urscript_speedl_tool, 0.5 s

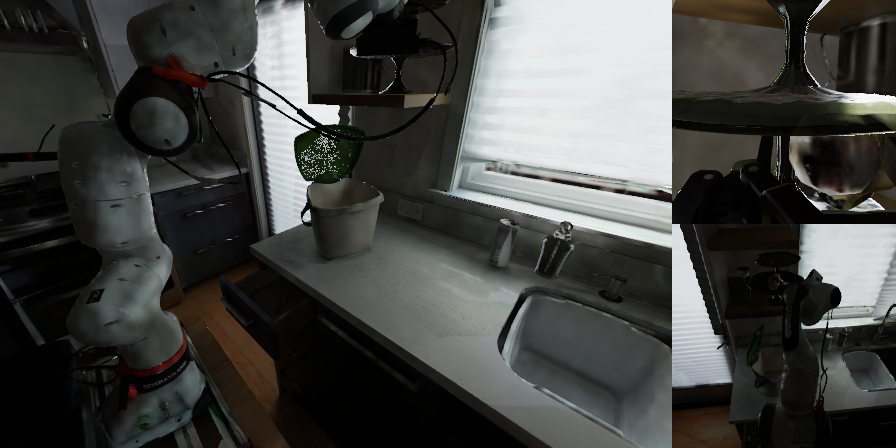R 154 -128 896, 28 24 93, -96 1 28, 71. Camera 541, 0 44 90, 100 1 0

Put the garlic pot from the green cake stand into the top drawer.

speedl(in_tool([0.000, 0.001, -0.001, 0.00, 0.00, 0.00]), a=5)
rq_move(64)
